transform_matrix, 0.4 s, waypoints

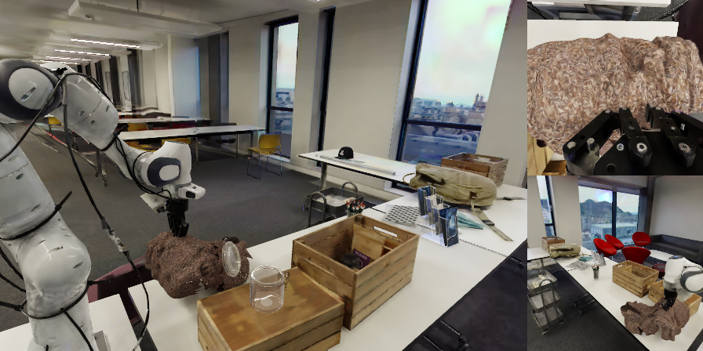R 344 189 211, -4 -1 -100, -2 100 -1, 24. Camera 22 -729 705, 57 78 -26, 81 -59 3
matrix: -0.999 -0.019 -0.041 0.344 -0.019 1.000 -0.007 0.189 0.041 -0.006 -0.999 0.211; gripper: 0.024

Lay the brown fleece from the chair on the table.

matrix: -1.000 0.004 -0.002 0.304 0.004 1.000 -0.004 0.185 0.001 -0.004 -1.000 0.138; gripper: 0.000
